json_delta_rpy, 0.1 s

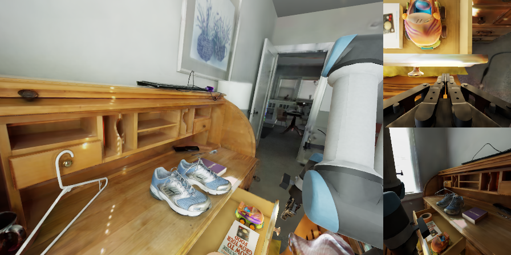R 213 -249 83, 21 0 -98, 0 -100 0, 1. Camera 258 460 571, 55 -80 -24, -81 -58 10

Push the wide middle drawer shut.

{"arm": {"position": {"x": 6.6, "y": 0.3, "z": 0.1}, "rotation": {"roll": 0.1, "pitch": -0.8, "yaw": 0.0}, "grip": 0.00}}
